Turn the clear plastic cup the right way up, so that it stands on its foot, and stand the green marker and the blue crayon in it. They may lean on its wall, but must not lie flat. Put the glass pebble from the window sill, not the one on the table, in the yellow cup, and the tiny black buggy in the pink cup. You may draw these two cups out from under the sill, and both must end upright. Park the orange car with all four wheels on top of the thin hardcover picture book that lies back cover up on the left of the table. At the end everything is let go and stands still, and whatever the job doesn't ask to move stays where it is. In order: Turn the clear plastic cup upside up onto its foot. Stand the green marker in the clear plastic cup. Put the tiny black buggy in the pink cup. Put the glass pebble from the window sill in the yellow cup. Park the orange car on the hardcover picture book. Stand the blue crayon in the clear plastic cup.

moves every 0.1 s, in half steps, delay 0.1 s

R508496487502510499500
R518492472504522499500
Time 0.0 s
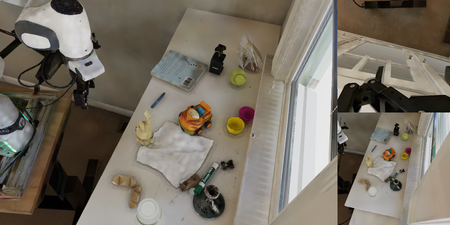C553 R433681399492600501508500600087e321588409

R537484442509546495500
R558476418512566492500
R579470393519586489500
R592466378524598489500
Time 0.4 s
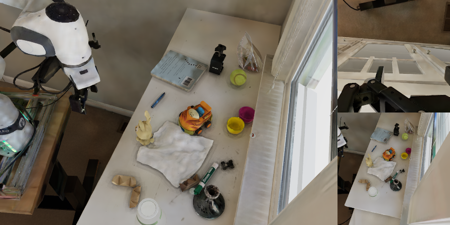C553 R436679392495600505529496596087e323587408

R596468370528604490500
R597472368533606490500
R594478371539606490500
R591482374543604489500
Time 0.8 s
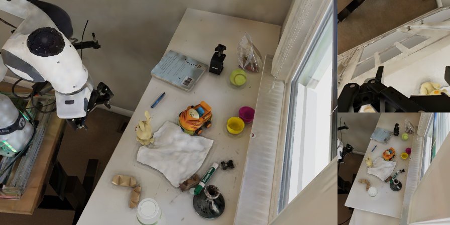C553 R446674374509598519571480567087e331586407

R585486376549600489500
R580488378552598486500
R572494381556596484500
R567496383559594481500
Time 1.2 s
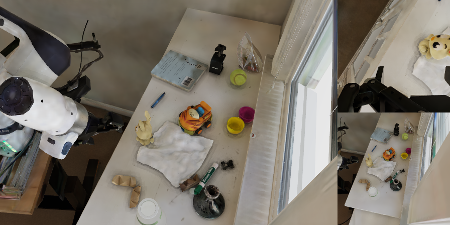C553 R457672356530589534591462516087e341585402

R560500387563590480500
R554504389566586476500
R550506389565586475500
R547508388567584474500
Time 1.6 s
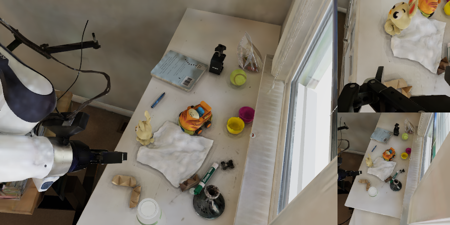C553 R464672341558570541581455462087e348586397

R544510391567584474500
R541514394567584474500
R535516396568582476500
R532516399568580476500
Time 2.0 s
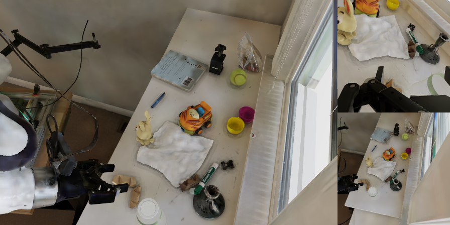C553 R471673326584546530548466419087e354587392

R527512410560570479500
R522512420553562481500
R516508437541548485500
R512506451532536489500
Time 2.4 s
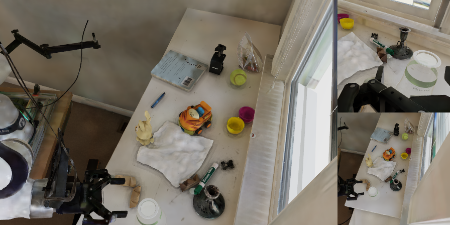C553 R475675313595528509513489402087e359588389

R508502469521522494500
R504502482513514500500
R502500489509508501500
R504498492506506500500
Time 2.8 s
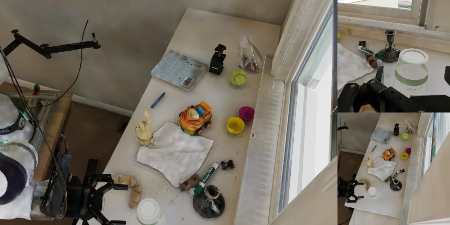C553 R475676310597524502503497400087e361589389

R504498492504506501500
R504498492504506501500
R502498495
R503496497
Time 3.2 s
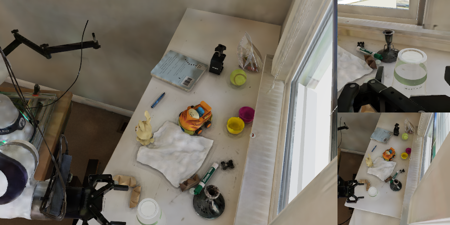C553 R476676309597524500501499400087e361589389

R501496497
R501496497
R501494497
R501494497
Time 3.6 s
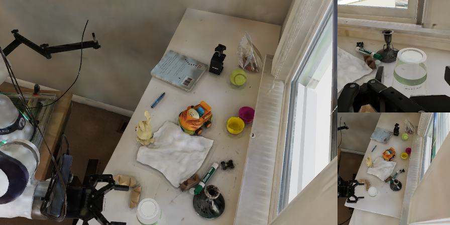C553 R476676309597525500500500400087e361589389

R499496498
hold
hold
hold
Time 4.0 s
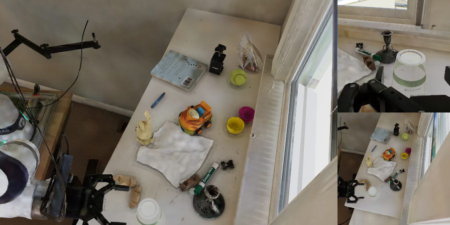C553 R476675309597524500500500400087e361589389

hold
R511514500
R523526498
R542550498
R559572494
R569580490
R575580490
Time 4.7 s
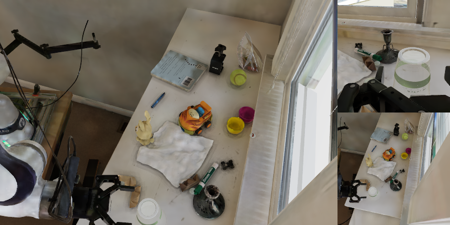C553 R480680309597524499498502400087e366591387

R569566490494498500500
R560552489493498498500
R541532490495498498500
R524518491495496498500
